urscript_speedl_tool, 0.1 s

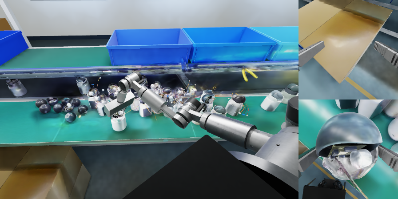R -196 636 598, -28 91 30, 74 0 67, 85. L -620 803 124, -45 67 59, 82 4 58, 92. Base. Head -35 41. Camera 761, 0 66 76, 100 0 0

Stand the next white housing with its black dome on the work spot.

speedl(in_tool([0.001, 0.004, 0.000, 0.00, 0.00, 0.00]), a=5) # right
rq_move(135) # right
speedl(in_tool([0.000, 0.000, 0.000, 0.00, 0.00, 0.00]), a=5) # left
rq_move(0) # left
set_base([0.000, 0.000, 0.00])
set_head([0.00, 0.00])
